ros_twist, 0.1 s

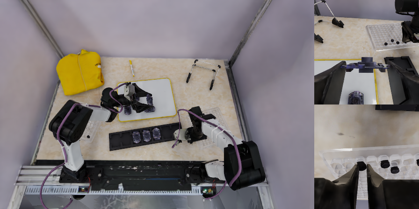R 192 -294 26, 0 -1 -100, 98 21 0, 13. L 341 -25 166, 10 -99 10, -99 -10 3, 64. Camera -82 -48 931, 46 -2 -89, 0 -100 2

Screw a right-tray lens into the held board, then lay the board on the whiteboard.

right_twist: {linear: {x: 0.010, y: -0.001, z: 0.034}, angular: {x: 0.03, y: -0.17, z: 0.00}}
right_gripper: {position: 0.000}
left_twist: {linear: {x: 0.000, y: 0.000, z: 0.000}, angular: {x: 0.00, y: 0.00, z: 0.00}}
left_gripper: {position: 0.024}
